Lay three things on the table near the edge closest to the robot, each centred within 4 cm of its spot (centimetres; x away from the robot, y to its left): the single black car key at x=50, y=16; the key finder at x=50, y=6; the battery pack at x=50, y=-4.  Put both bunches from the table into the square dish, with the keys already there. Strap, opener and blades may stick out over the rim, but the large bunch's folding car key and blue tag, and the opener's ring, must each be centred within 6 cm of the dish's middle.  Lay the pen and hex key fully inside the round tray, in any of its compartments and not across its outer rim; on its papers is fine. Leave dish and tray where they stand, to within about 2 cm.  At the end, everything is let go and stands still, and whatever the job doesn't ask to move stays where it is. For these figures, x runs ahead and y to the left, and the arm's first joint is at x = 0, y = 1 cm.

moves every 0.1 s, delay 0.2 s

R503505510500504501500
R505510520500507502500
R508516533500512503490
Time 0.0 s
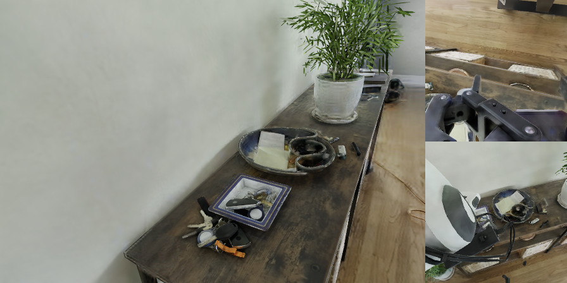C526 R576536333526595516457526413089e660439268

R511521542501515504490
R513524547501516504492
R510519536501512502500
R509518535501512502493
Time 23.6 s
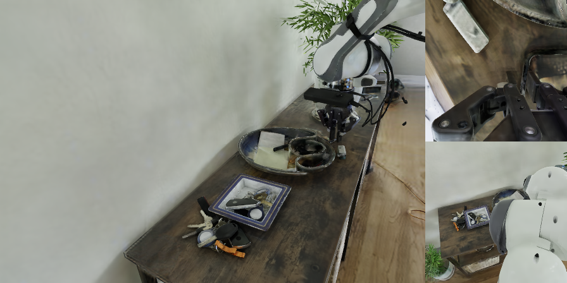C526 R591602449503600500441502581020e609478347

R494505504499501503500
R494504504499501503500
R494503504499501503480
R494504503499501503480
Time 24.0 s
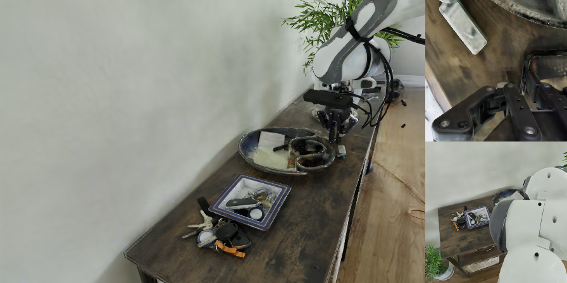C526 R591603449503600501441501581020e609478347

R496504502499500503482
R497503501499500502492
R499503500499500501494
R499503498499499501494
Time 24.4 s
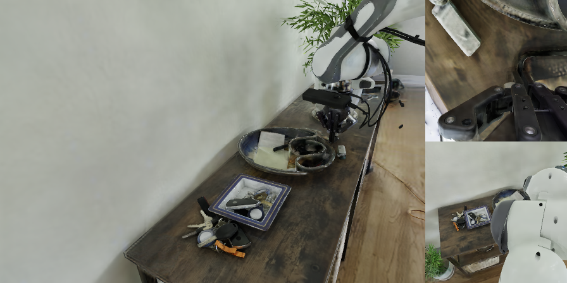C526 R590604450501600501442500582006e610479348

R500503497499499500494
R500503497
R500503497
R500503497
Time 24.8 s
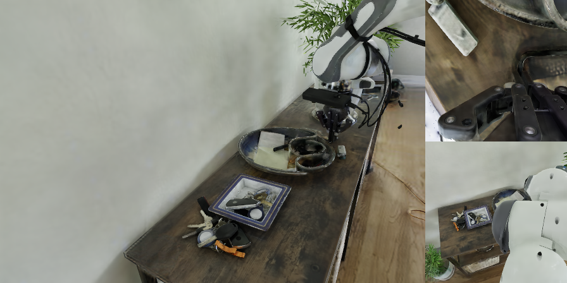C526 R590604451500600501443499582006e610479348

R500503497
R500497497
R500491497
R498481497
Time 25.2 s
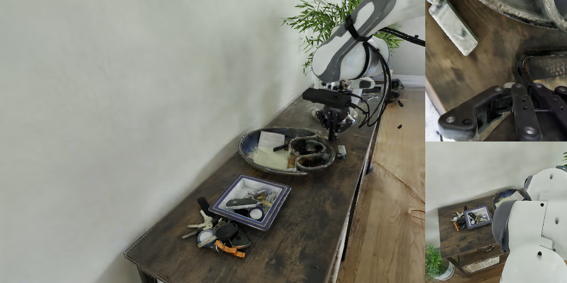C526 R590604451500600501442499581006e610479348

R496472498
R492459499
R490447500
R490442499
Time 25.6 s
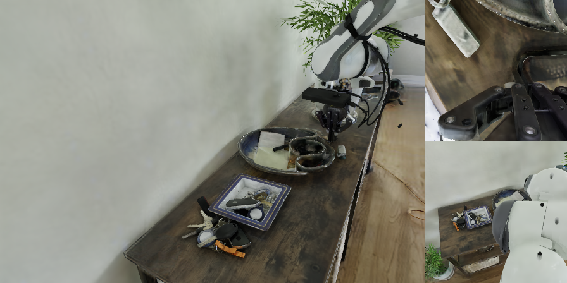C526 R589602450500600499442501581006e610478348

R492442499
R498455498
R503469498501502497494
R507480498501502497494
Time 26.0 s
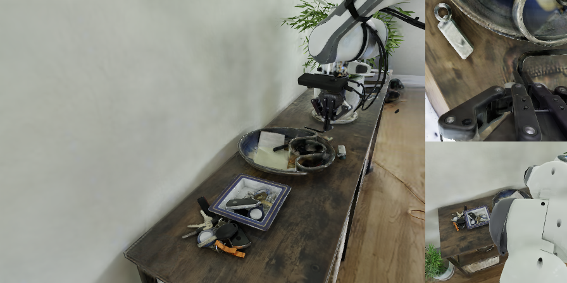C526 R584590450497600499440499580006e611475346

R508485499502502496494
R508486499502502496494
R508486500502502496494
R506486499502502497494
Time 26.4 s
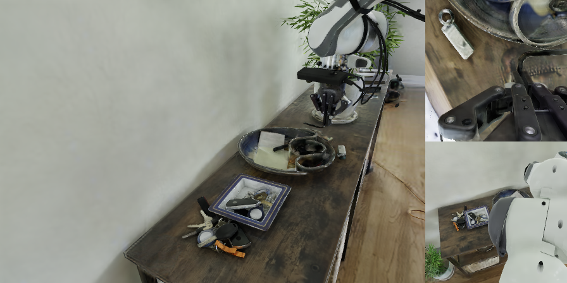C526 R584588450497600498440500580006e611473345

R503488497
R502493495
R501497495
R501501496
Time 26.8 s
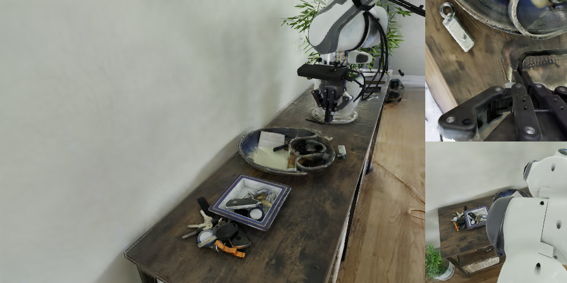C526 R585585451500600500442500581006e610472344

R501502499
R501502500
R500501502
R499500503
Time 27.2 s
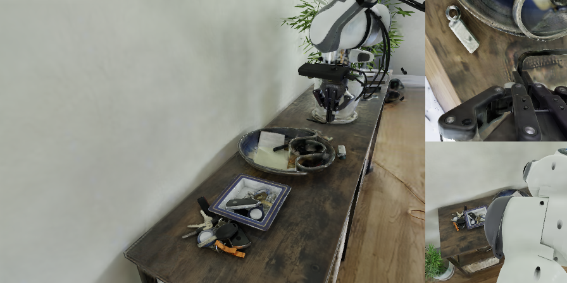C526 R585585449500600500442501581006e611471343

R499500503
R499500503
R499500503
R499500503
R499500503
R488500496500499501494
R476500489500497501494
R464501482500496500494
R457501476500496500494
R456502473500496500494
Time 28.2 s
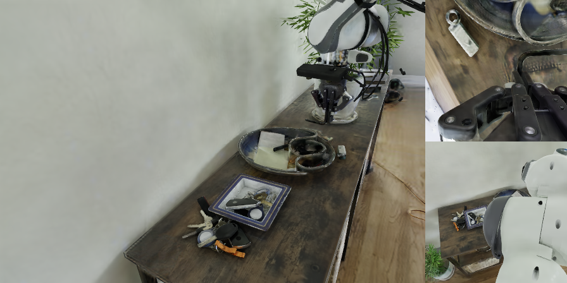C526 R583585448500600500441501580006e610471342

R470501479
R472501479500497501494
R472501478500497501494
R467501475500497501494
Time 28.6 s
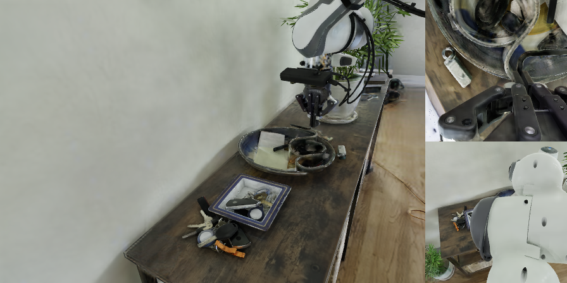C526 R569585441501600500436501577006e605470339

R474501479
R471501478500498500494
R469501477500497500494
R464501475500497500494
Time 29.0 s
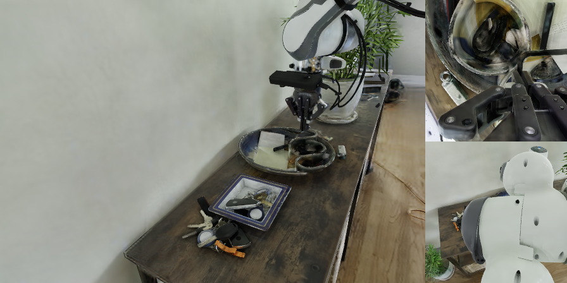C526 R560585436500600500434501575006e603469337

R473501480
R472502479500498501494
R471502478500497501494
R466502476500497501494
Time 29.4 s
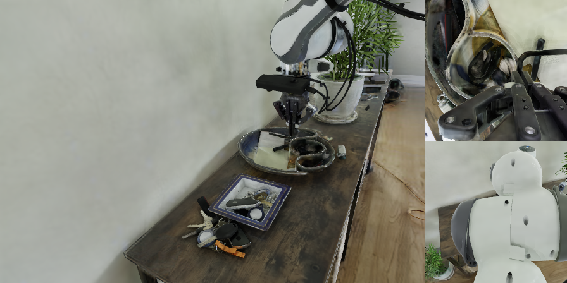C526 R550585430501600500431501573006e600469334

R474502480
R475506482500498500494
R479509485
R481512487
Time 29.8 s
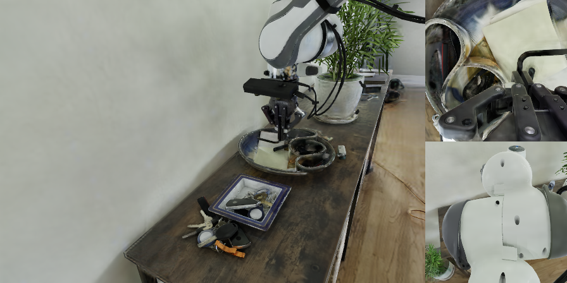C526 R540586424500600499428501570006e597469332

R485512491
R491517495
R495519499
R498520501
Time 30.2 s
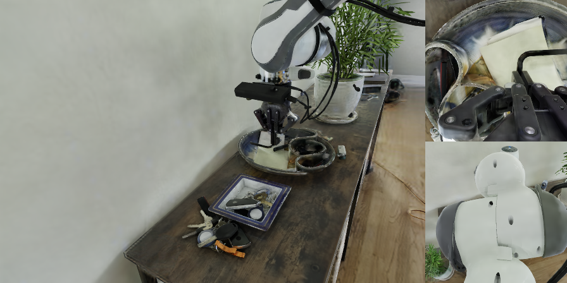C526 R535587420500600499428501569006e595470331

R499520501
R498517501
R497516501
R497515501
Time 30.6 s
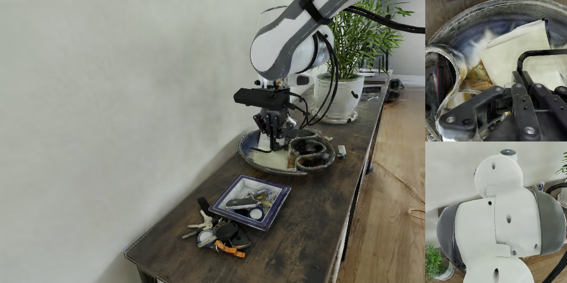C526 R536590420501600500428501569006e595471331

R497516501
R497514501
R497511501500500501514
R496509501500501501514
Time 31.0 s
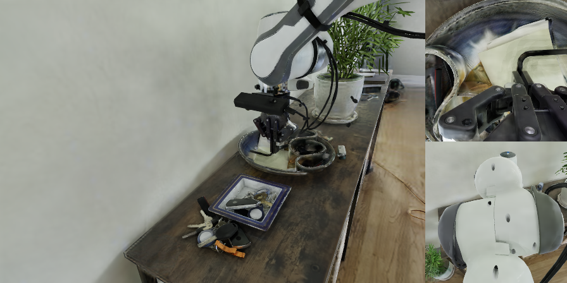C526 R536593420501600500428501569006e594472332

R496507501500501501514
R497507500500501501505
R497507500
R498507500
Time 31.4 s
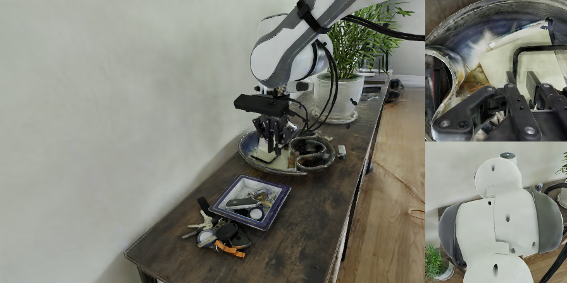C526 R536594420501600500428501569020e594473332

R499505501
R499503501
hold
hold
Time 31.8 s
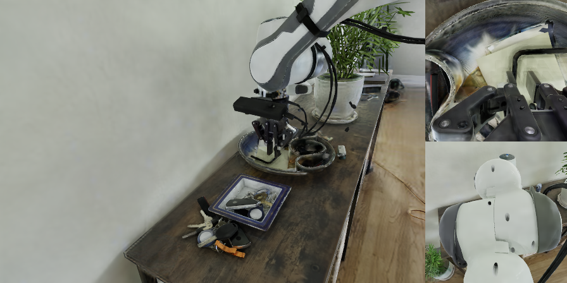C526 R535596420501600500428500569020e593473332

R499499501
R499499501
hold
hold
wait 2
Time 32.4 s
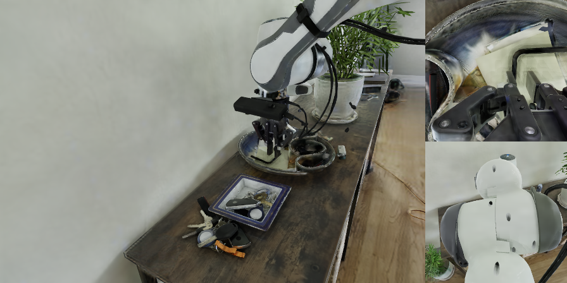C526 R535596420500600500428500570020e594473333

hold
R500487499
R500474499
R513464500499497500500
R528457500499495499500
R544466500498491499506
R556478498498488498506
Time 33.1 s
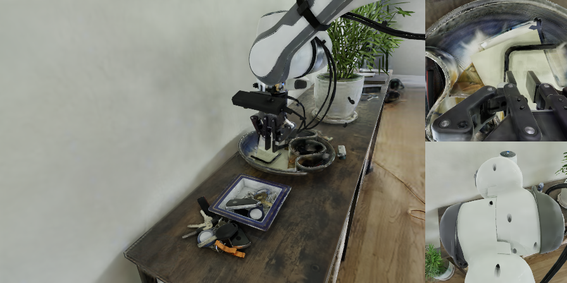C526 R534589422498600502428498569020e596471332

R560490495498486497505
R560497493498485497500
R557499492499484498500
R553499493500485499500
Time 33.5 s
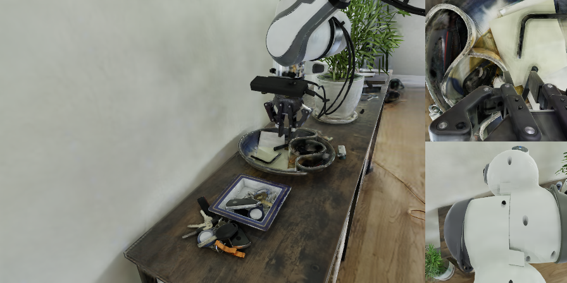C526 R549585426499600500421499562026e602466332

R553499494501485499507
R554499495501484499507
R552499495501485499506
R550499495500485499500
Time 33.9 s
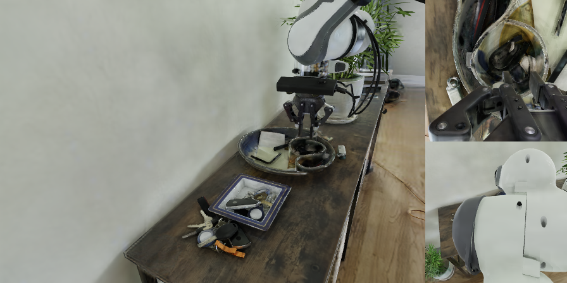C526 R563586427500600499414500551033e607463333

R546500494500486500500
R540500494501487500500
R534499493501488500500
R525498492501491500500
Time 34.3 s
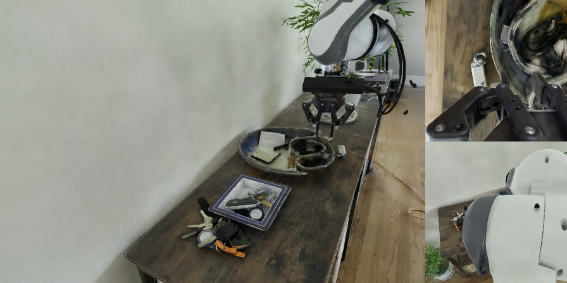C526 R575587429500600499409500542034e611461334

R520497491501492500506
R517497492501493500506
R517497492501493499505
R516497492500493499500
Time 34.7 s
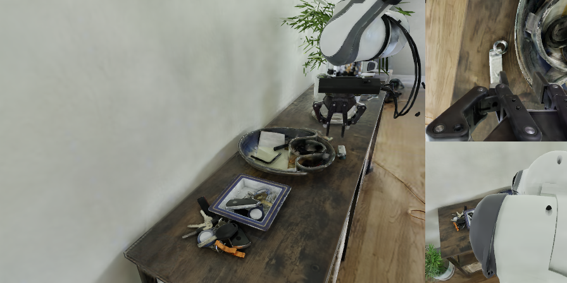C526 R582589429499600499406500535040e614460334

R516497493500494499500
R516497493501494500500
R516497493501494500500
R514497492501495500500
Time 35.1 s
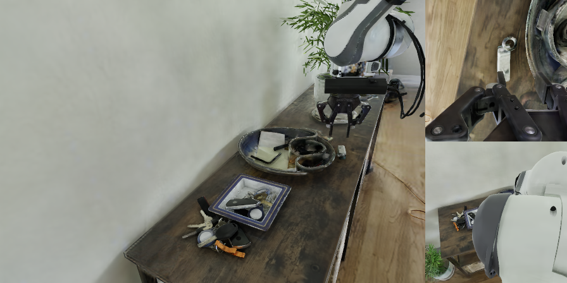C526 R585589430500600499405500532040e615460335

R511496492500496500500
R507495491500496499500
R506495491501497499500
R505495491501497499500
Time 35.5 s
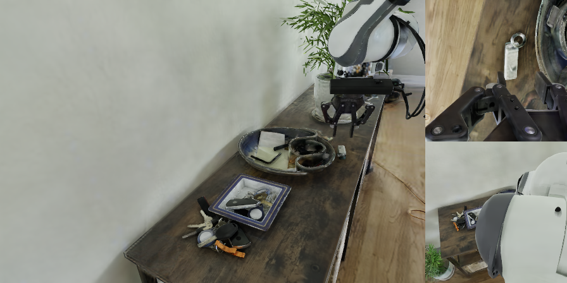C526 R588589430500600499405500530040e616459335

R506495491501497499500
R505495492
R503496494
R502498497
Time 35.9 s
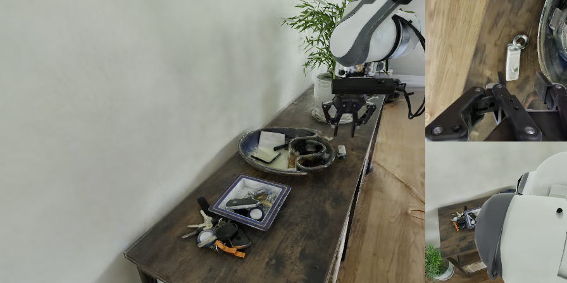C526 R588589429500600500404500529040e616458334

hold
hold
R499502502
R499501502
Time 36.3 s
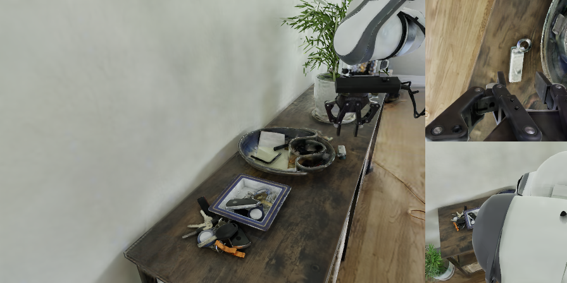C526 R589588428500600500404500527040e617457333

R499501502
R499501502
R499501502
R500501502
R500501502
R500501502
R502512504502502507494
R503522506504503514495
R504527504503503514495
R506528502501502510500
R502523500500501506500
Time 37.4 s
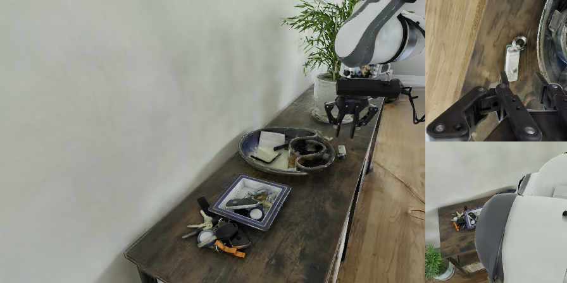C526 R589592429492600503405491529035e618458334

R496520500500501504500
R493517500500501503500
R493516500500501503500
R494515501
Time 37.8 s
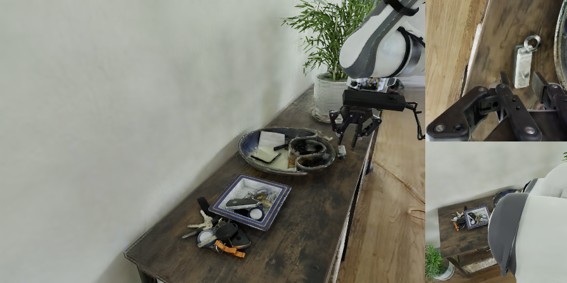C526 R590598429489599504405489529034e619460337

R495514501
R497510502
R497506503
R497503503
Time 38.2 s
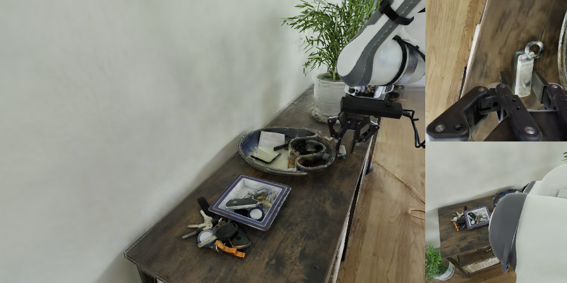C526 R590602429489599504405488529034e618462339

R497502503
R497501503500500503466
R497501503499500503466
R498501503499500502468
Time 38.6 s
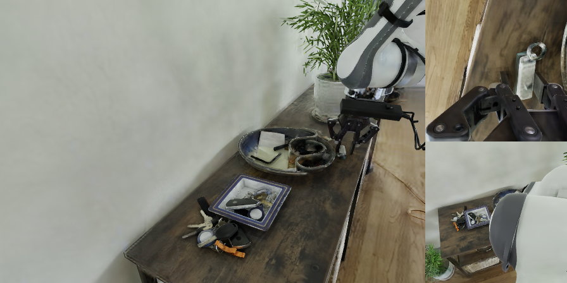C526 R590602429489599504405488529033e618463339

R499502502499500501478
R499502501499500501481
R499502499499500500481
R499502498499500500481
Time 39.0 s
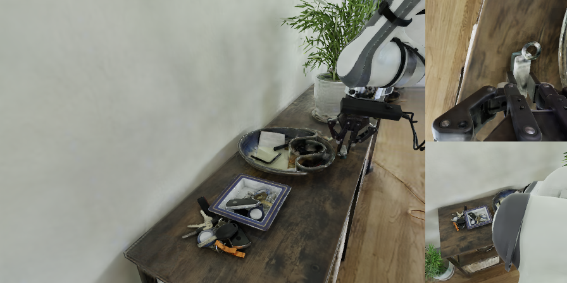C526 R589602430487599505405486530019e619463340

R499502498
R499502498
R499502498
R500502497
R501495497
R502488497
R503476497
R505465497
R507453497
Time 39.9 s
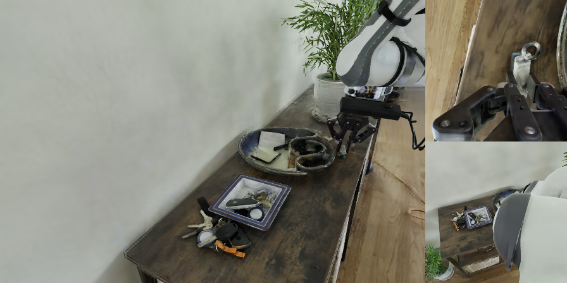C526 R589602430486599503405486529019e619462339

R509445497
R510455496
R509468494
R509481493
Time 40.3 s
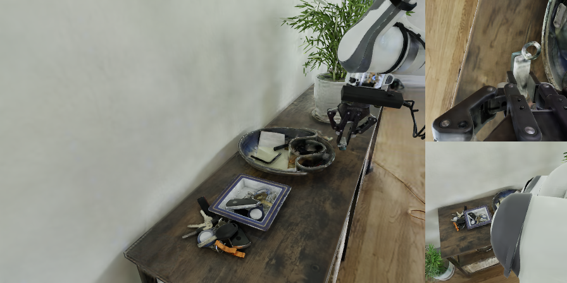C526 R588592431485599503406484529019e620459337

R509489492501501497490
R509491492501501497490
R509491493501501497490
R507490494
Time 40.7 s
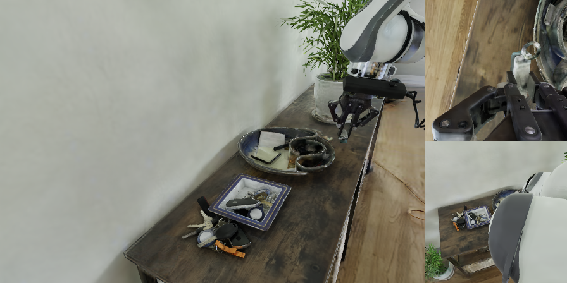C526 R589590430485599503405485529019e621457335

R504491495
R501494497
R500497499
hold
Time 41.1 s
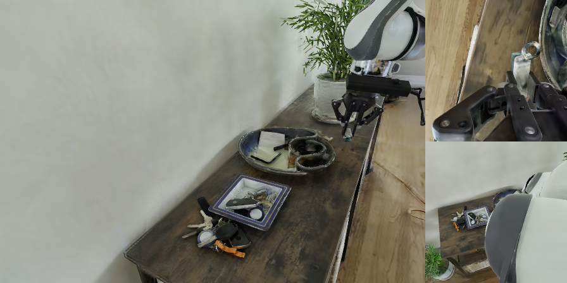C526 R591588429487599503405486529019e622456333

R500502502
R500503503
R500503503
R499502503
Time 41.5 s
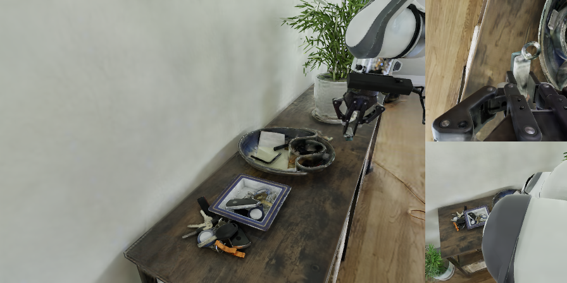C526 R591587428487599503405487530019e622455332

R499502503
R499502503
R499502503
R499502503
R491501491500501500490
R482499478500503499490
R483498479
R479496470499503498490
R480494464499503498490
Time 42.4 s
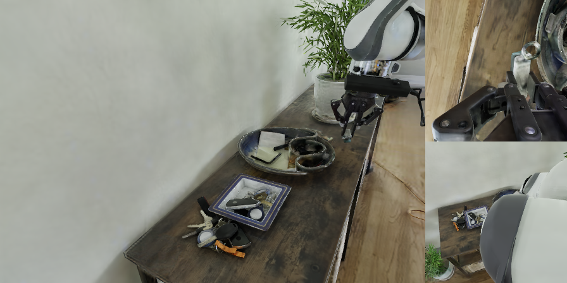C526 R587588426488599504406487531019e621454331

R479492458499504498490
R486492466500503499490
R485492464500503499490
R485493463500504499490
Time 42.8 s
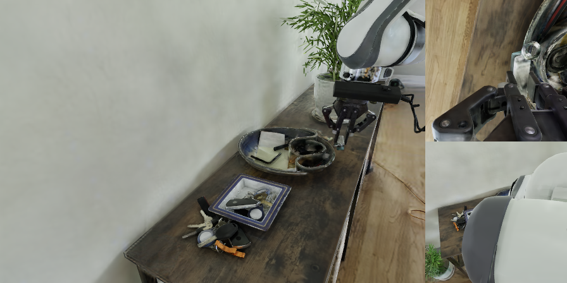C526 R580589418490599503406490533019e618453328

R482494458499505498490
R487494466499504499490
R485494465499504498490
R485495464500504498490
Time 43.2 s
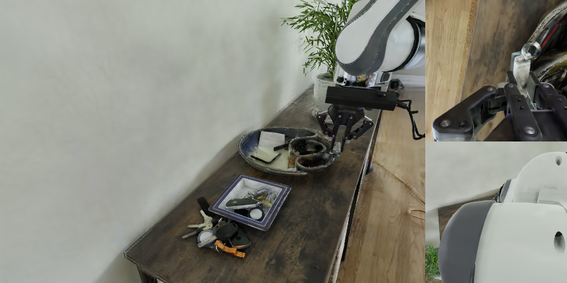C526 R573589407492600502407492537019e617450323

R481495460500504498490
R486495467500503499490
R485495466499503499490
R485494465499504499490
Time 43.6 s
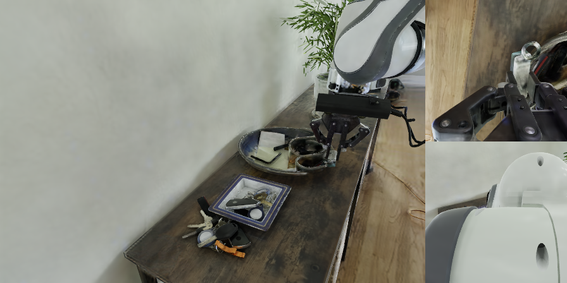C526 R566589397494600502408494540019e615449319

R482495461499505498490
R487494468500504499490
R485495466500504499490
R484495465499504499490
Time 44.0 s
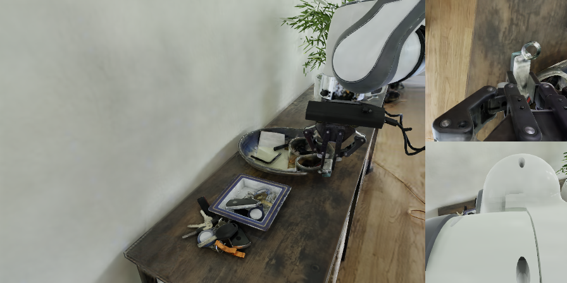C526 R561590389496600501410496543019e614448316

R481495460499504498490
R486495468499503499490
R485497466499503499490
R484499465499504499490
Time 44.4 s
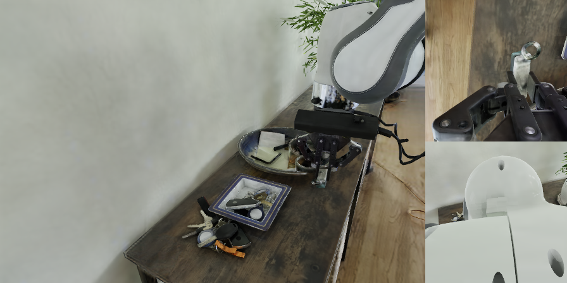C526 R555590380498600501411498546019e612447313

R483500464499504498490
R485508468499503499490
R489514475
R494518483
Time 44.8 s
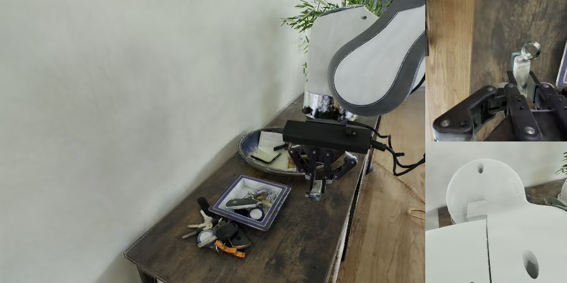C526 R549591371500600501413500549019e610447310

R498515491
R499515495
R499514497
R499513498
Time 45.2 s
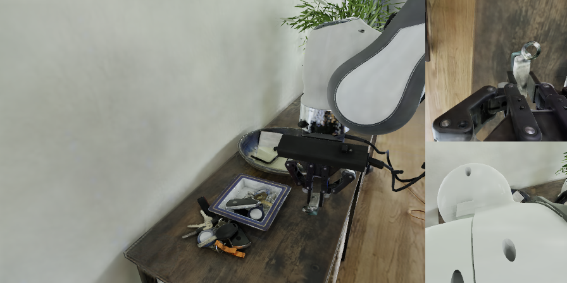C526 R547596366500600500413500549019e607448310

R498512498
R498510498
R497509498
R497509498
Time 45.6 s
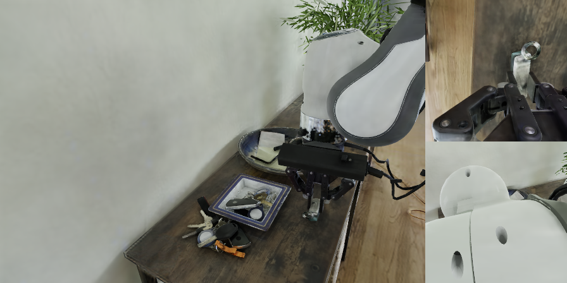C526 R547600366501600501413500549019e605450311

R497509498
R497507498
R496505499499501501517
R497504498499501501517
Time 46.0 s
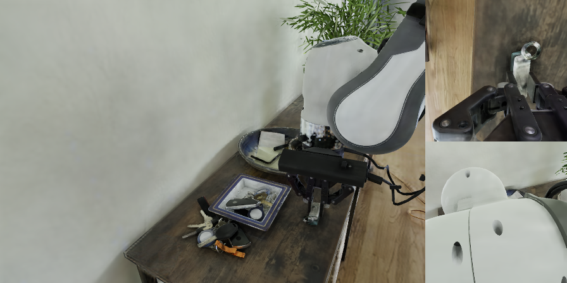C526 R547602365501600501413500549019e604451312

R497504498498501501517
R497503498498501501510
R497502499
R497501500
